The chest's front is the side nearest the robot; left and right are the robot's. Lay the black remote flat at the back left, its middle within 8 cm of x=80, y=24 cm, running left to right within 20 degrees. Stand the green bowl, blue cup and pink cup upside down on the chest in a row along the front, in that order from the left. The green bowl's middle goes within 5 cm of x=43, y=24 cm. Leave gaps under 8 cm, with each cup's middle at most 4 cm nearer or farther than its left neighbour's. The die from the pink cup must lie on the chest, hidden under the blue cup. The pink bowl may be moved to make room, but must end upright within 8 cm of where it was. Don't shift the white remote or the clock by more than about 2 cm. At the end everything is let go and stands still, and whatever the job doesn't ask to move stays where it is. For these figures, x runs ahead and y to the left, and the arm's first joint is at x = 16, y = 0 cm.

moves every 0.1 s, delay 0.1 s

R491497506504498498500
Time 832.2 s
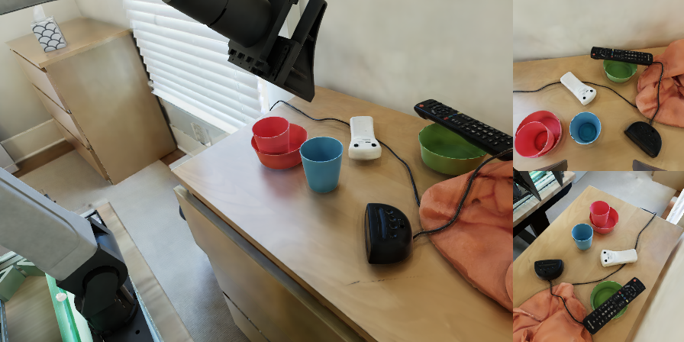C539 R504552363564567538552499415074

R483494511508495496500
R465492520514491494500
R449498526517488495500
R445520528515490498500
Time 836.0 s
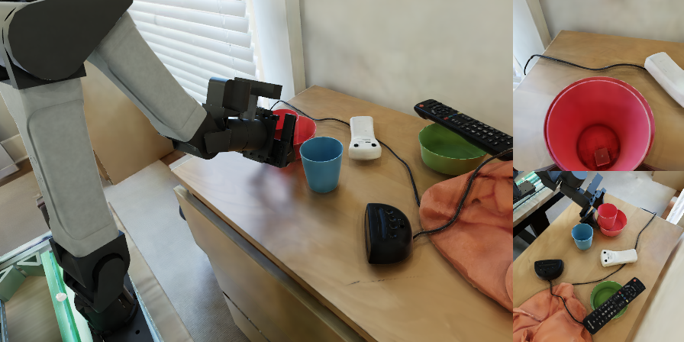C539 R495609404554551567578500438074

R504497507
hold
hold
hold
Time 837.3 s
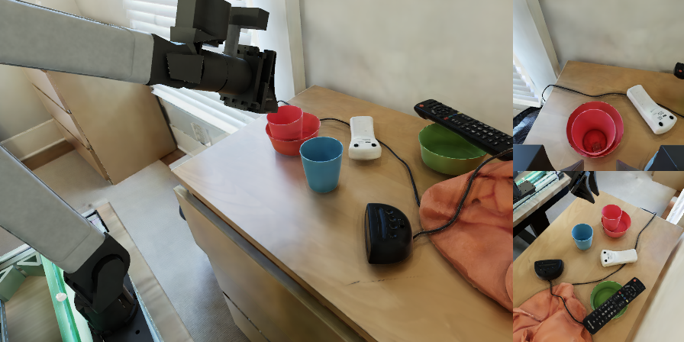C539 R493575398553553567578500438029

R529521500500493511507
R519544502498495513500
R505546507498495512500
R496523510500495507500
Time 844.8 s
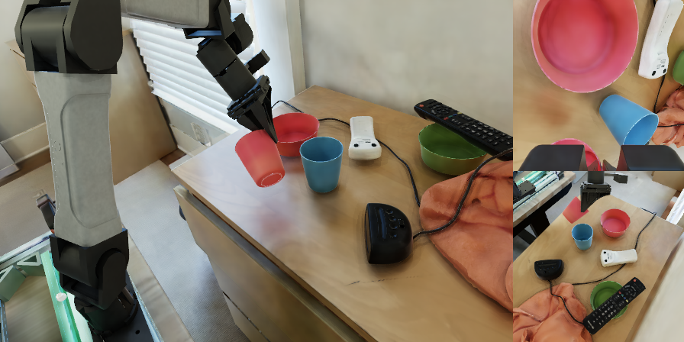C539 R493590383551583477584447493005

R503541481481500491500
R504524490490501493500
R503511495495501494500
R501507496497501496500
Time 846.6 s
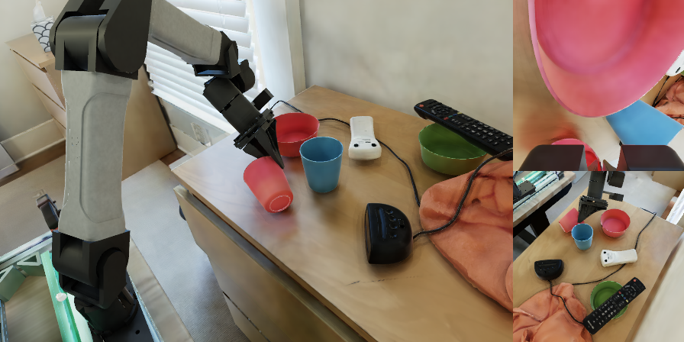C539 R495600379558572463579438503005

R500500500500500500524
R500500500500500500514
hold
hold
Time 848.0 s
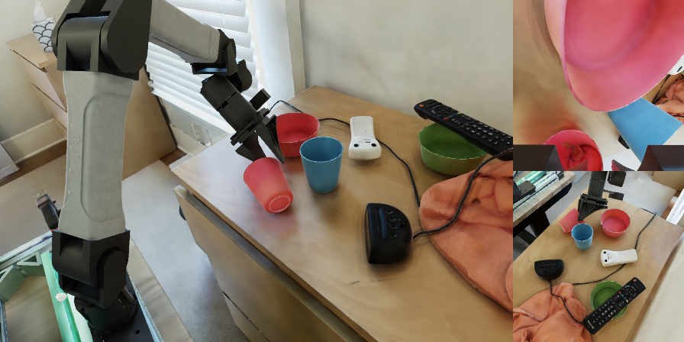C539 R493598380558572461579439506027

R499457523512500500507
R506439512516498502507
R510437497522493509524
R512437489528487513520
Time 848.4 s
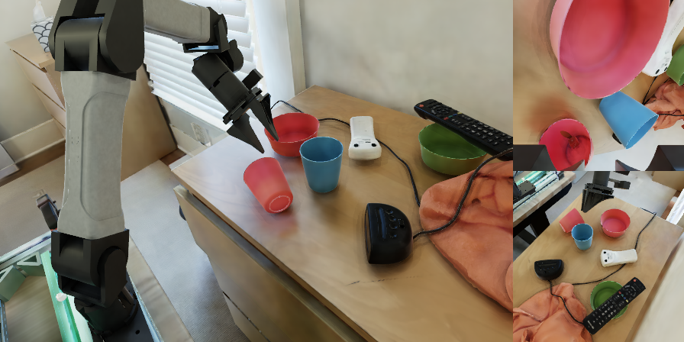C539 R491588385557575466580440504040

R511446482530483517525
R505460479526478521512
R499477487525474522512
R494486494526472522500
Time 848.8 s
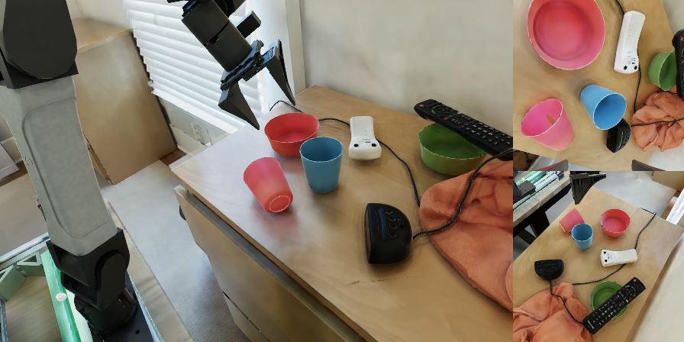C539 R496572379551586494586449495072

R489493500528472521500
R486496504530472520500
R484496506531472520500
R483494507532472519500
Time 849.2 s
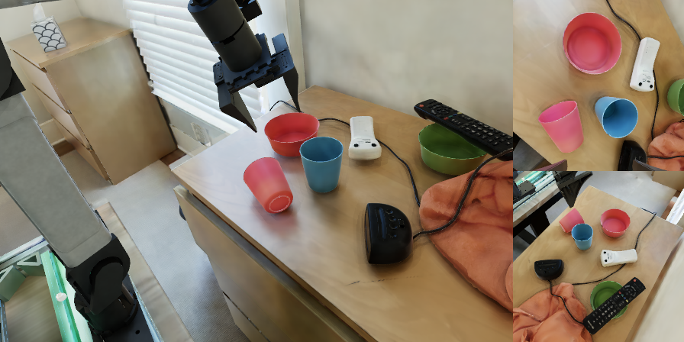C539 R496571374527592529596471503074

R481498508533473521500
R479502507533474523500
R481506504535475521500
R487511504538477518500
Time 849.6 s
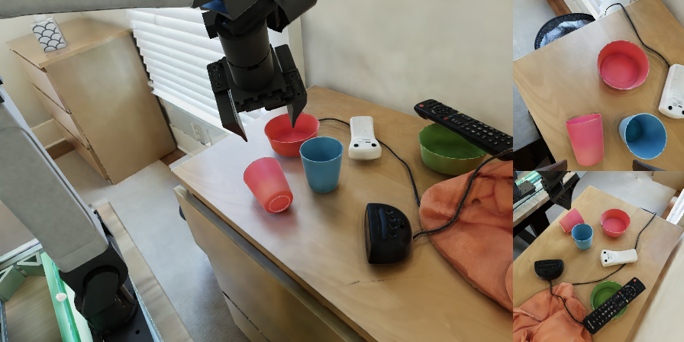C539 R492574371497582557599493515074

R494525499541481514500
R500535495544484511500
R503537499536489505500
R509534507528492495500
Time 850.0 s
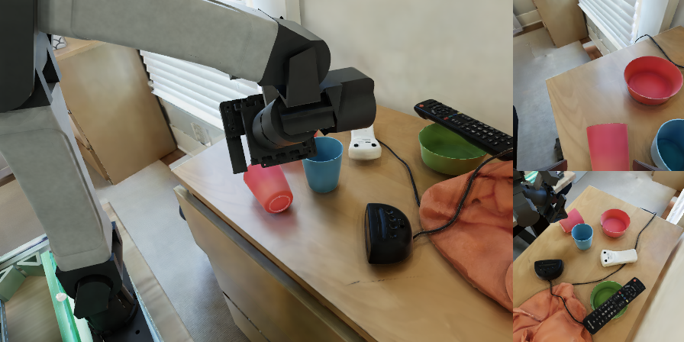C539 R488588366469555578595513529074

R510514511519495490500
R509499509512497491500
R508493506508499493500
R507494504506500494500
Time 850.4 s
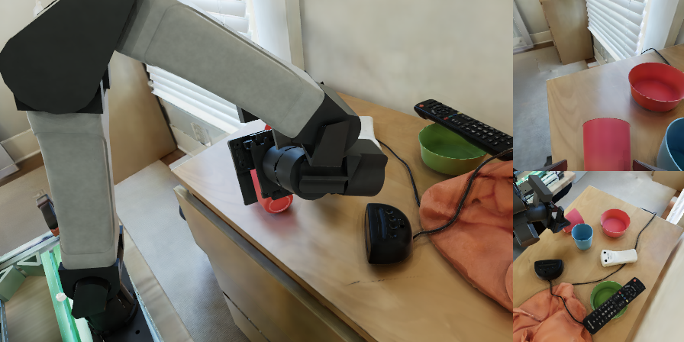C539 R488595367466542584593506535074

R507495503504501495500
R506495502503501497500
R503495501502501498500
R503496501
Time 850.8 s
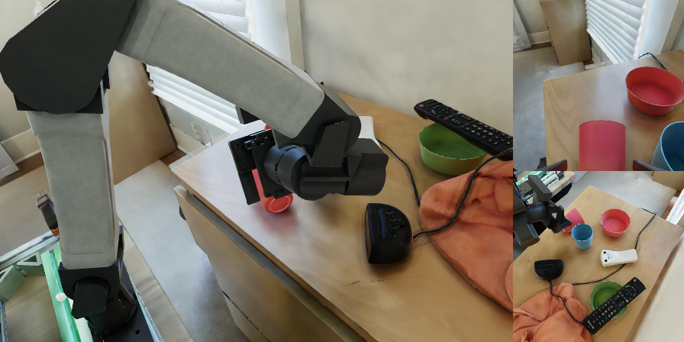C539 R489595368467541585593502536074

R503497500
R502497500
R501497500
R501497499
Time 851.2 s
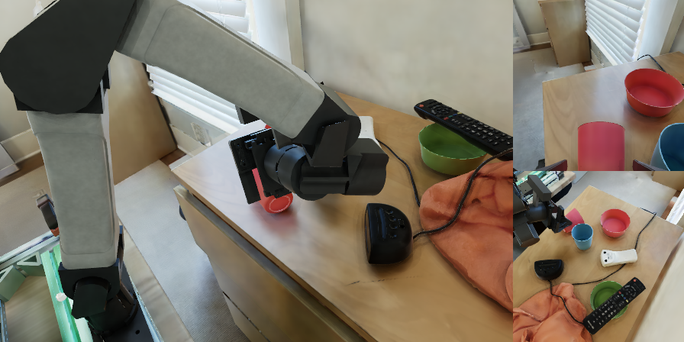C539 R490594369467540585594501535074

R501498499
hold
hold
hold
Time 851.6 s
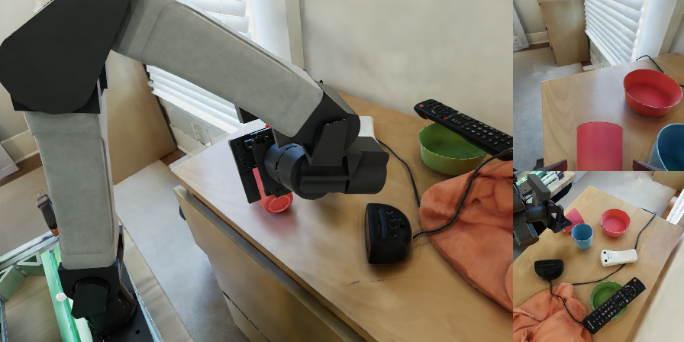C539 R490594368468540586594500535074

R498506502500501501500
R497513503499501503500
R495518504499502505500
R494521505499502505500
R493523504499502506500
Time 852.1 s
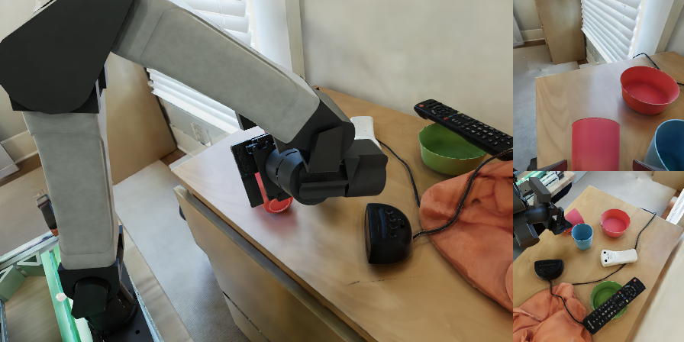C539 R491597369471541587594497533074

R490524504498501507500
R491522505499500506500
R492522504499499505500
R493517503499499505500
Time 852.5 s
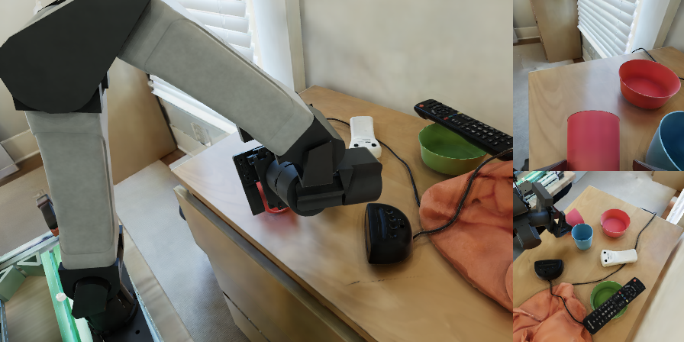C539 R491602369473541587595496531074

R493513502499499505500
R493510502499499505500
R493510502499499505500
R493510502499499505500
R493510502499499505500
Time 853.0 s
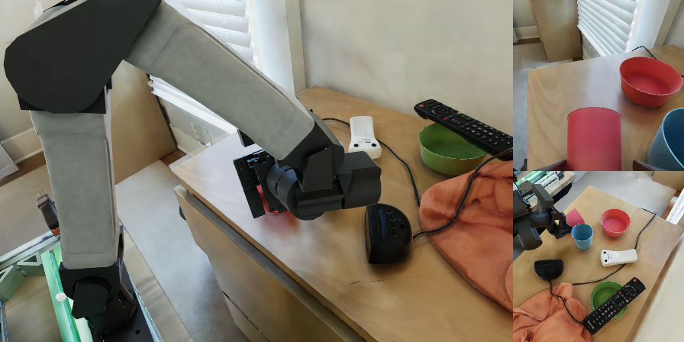C539 R491603370473541587595496531074

R494508502499499504500
R497504502
R499501501
hold
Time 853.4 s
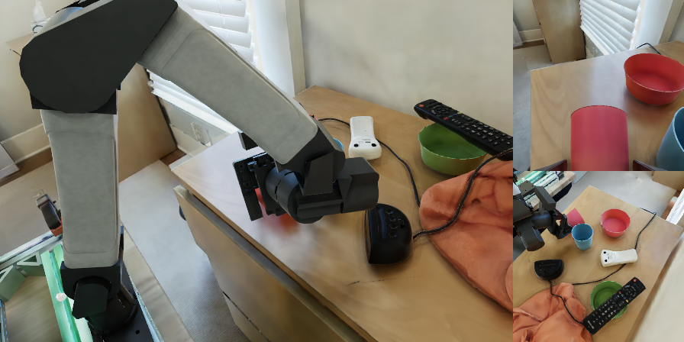C539 R489605370471540587595500532074

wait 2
R501500500500500500495
R501500500500500500495
R501500500500500500493
R501499500500500500493
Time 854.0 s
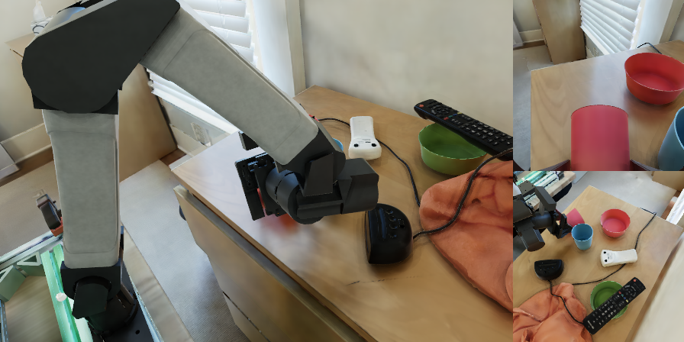C539 R489605370470540587595500532067

R501499500500500500493
R501499500500500500493
R502499501500500499495
R502499501500500499495
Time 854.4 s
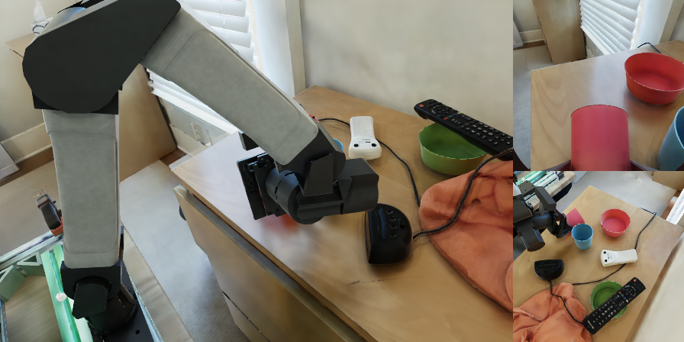C539 R489606370470540587595500532061

R501499500500500500507
hold
hold
R502499501
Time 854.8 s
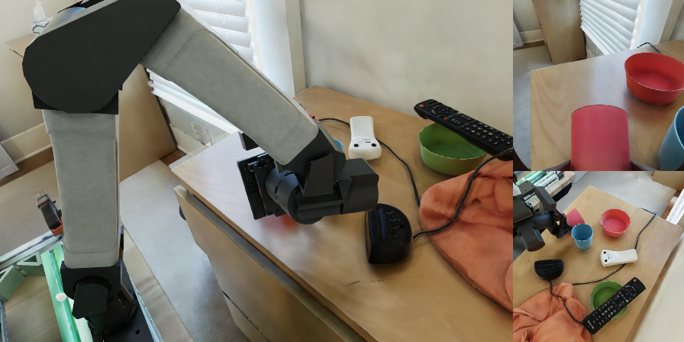C539 R489605370470540587595500532061

R502499501
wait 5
R504481495500501497500
R508462490501502494500
R504453468496504492500
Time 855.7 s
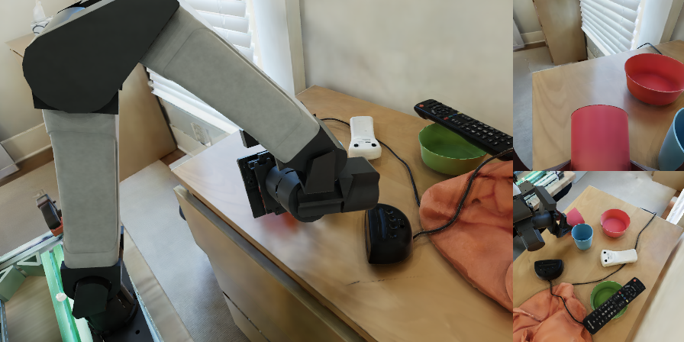C539 R489603370469540586595503532061

R501450448492506489500
R495482440488510487500
R491513443485511485500
R482527462480508490500
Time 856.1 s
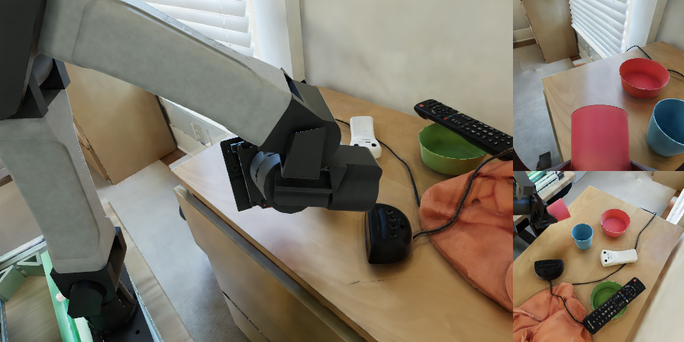C539 R488590356481547586598499522061

R480526478475506495500
R490508493473505495500
R495496500471507496500
R496493503470509496500
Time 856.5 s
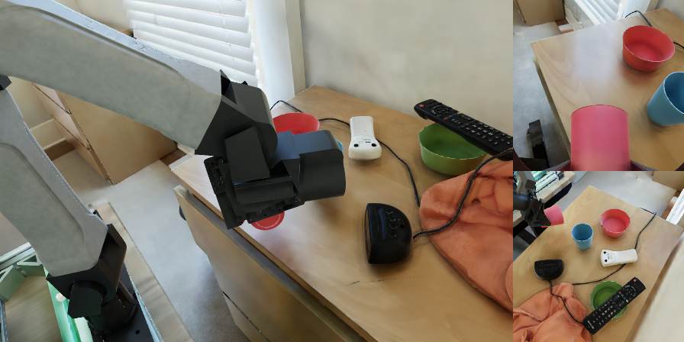C539 R486595352491566574597490520061

R499492502469510496500
R499495499467511497500
R499498497466511497500
R498499497466511496500
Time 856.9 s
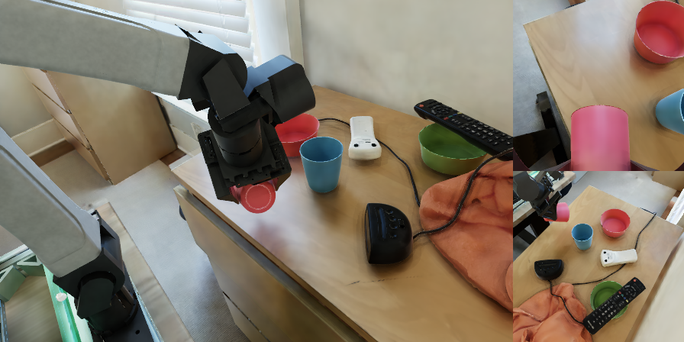C539 R483593357493585552597494523061

R501500498466511494500
R504499499467510492500
R506498501467509490500
R507498502468508489500
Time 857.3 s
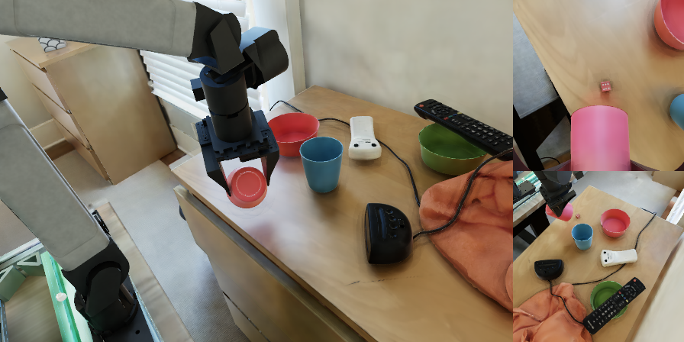C539 R480593361495598520598501522061

R507499504469507488500
R507494504470507487500
R507489505470506487500
R512484503473502486500
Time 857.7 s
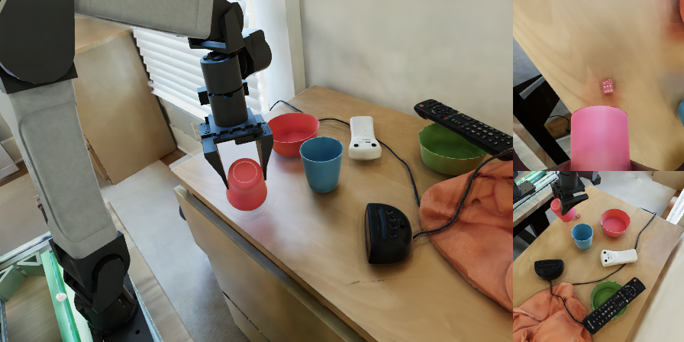C539 R479593365500599486598503520061

R517483502476497486500
R530488488483486485500
R542493477489475486500
R547498467488466488500
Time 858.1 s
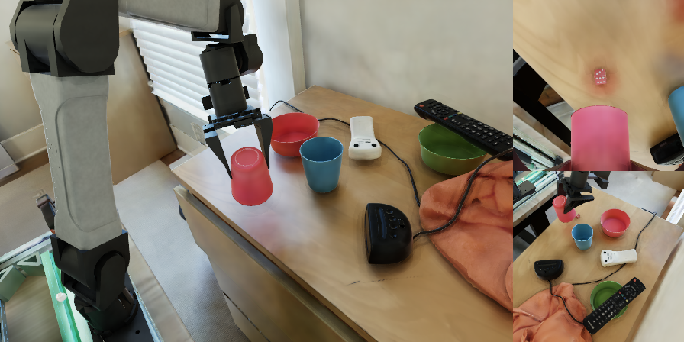C539 R483590366512593465596497526061

R547496460485462491500
R538497468487468493500
R527501476488475496500
R513512484489485500500
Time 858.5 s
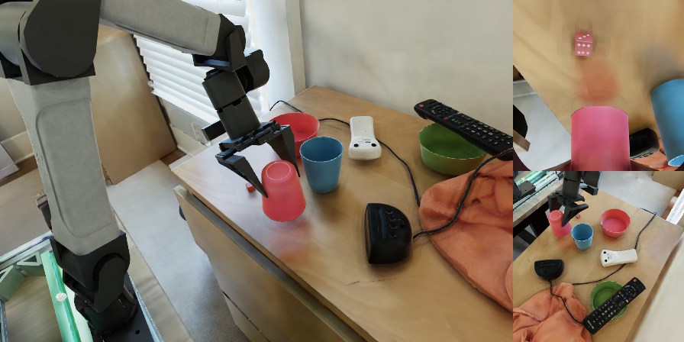C539 R495593358531589466583492555061

R503521486490492503500
R500517488492496502500
R499513487493498502500
R499506488495498501500
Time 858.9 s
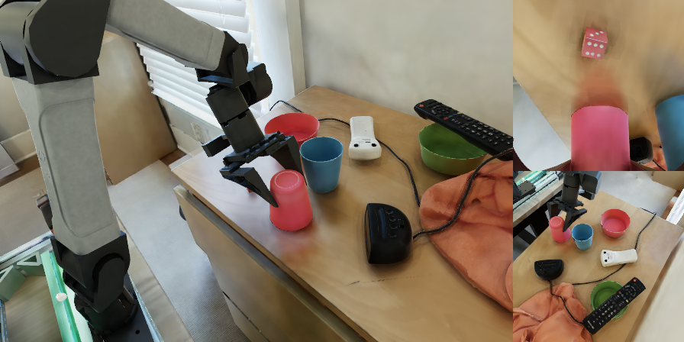C539 R497598357533587464578496562061

R500503489496499500500
R500503489496499500500
R500502489496499500500
R500501491497500500500
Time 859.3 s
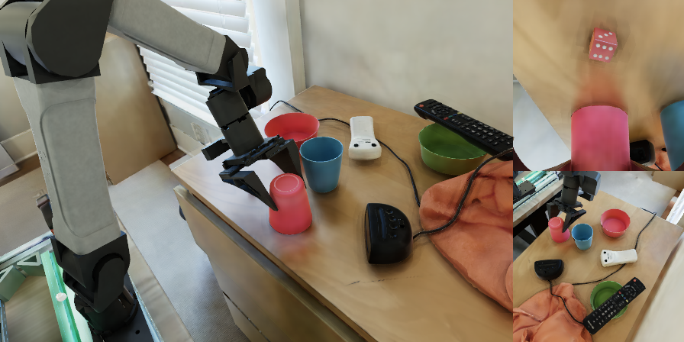C539 R497599356533587463577498563061

R501500494
R501499497
hold
hold
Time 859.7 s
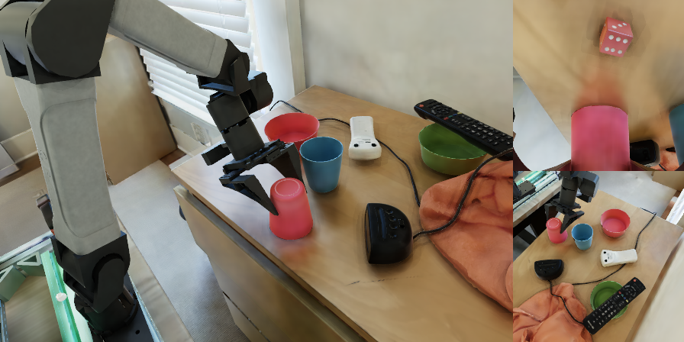C539 R497599355533586461577499563061

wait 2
R500500500500500500514
R500499500500500500514
R500499500500500500508
R500500501
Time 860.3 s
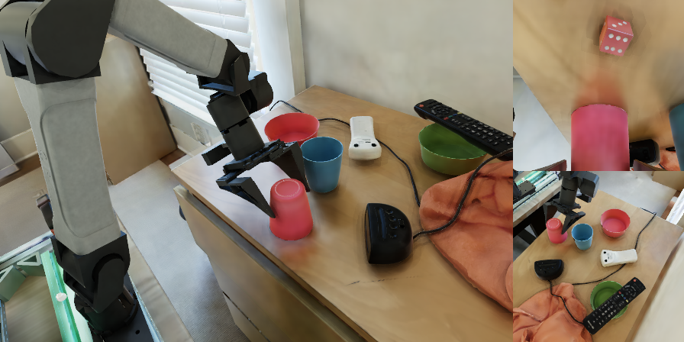C539 R497599355533586461577499563076

hold
hold
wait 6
R501481505503500498500
R502463509506500496500
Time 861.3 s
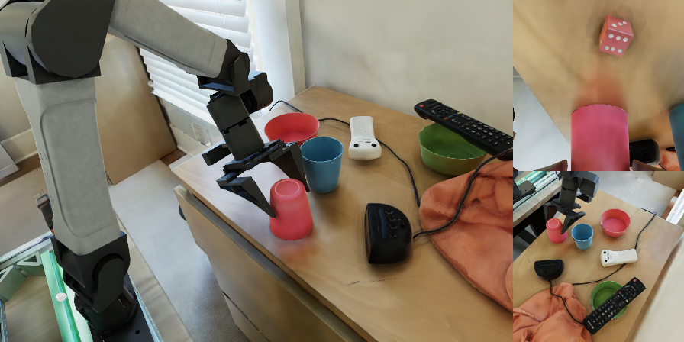C539 R497599354533586460577500563074

R502449512508501495500
R503442514510501494500
R503449511511502498495
R502458510511502501495
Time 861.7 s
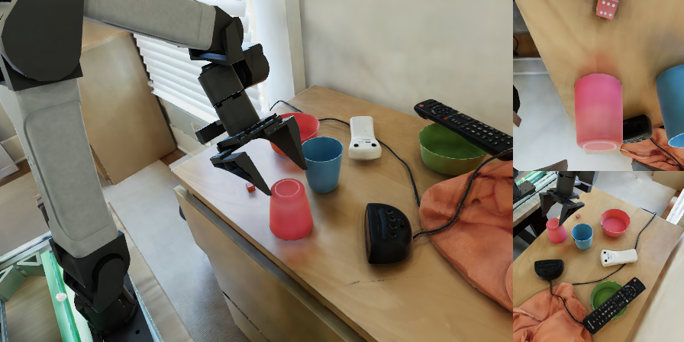C539 R497585355534586462578497563072

R509472512519504507480
R515483514526507511484
R521496514530508516476
R520507518531508520492
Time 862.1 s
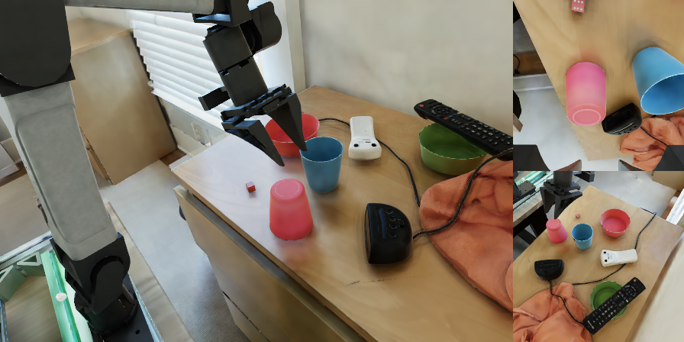C539 R502577356527593474583491556042

R518510521533506522486
R517512524534506523500
R517509524536506523500
R518505526538506522505
